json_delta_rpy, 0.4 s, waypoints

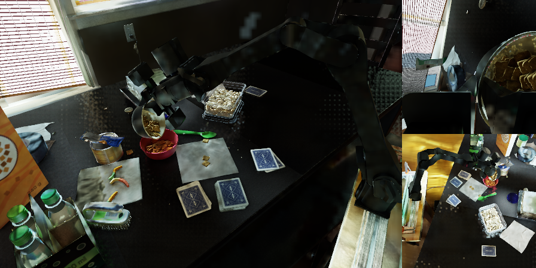R 587 127 169, 85 16 -50, -47 -19 -86, 4. Camera 96 477 503, 50 -61 -61, -80 -60 -6

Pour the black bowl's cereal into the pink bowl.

{"arm": {"position": {"x": -1.1, "y": -0.9, "z": 2.0}, "rotation": {"roll": 6.0, "pitch": -15.3, "yaw": -1.1}, "grip": 0.02}}
